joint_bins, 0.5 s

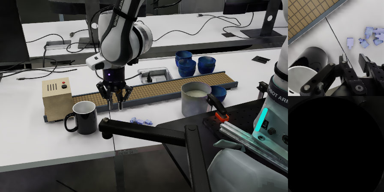R joints 27 46 8 -120 -4 163 -104, 431 326 87, -7 4 -100, -63 -78 1, 30. Camera -384 528 667, 79 -30 -54, -36 -93 0

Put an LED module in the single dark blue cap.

143 131 116 129 125 132 136 87
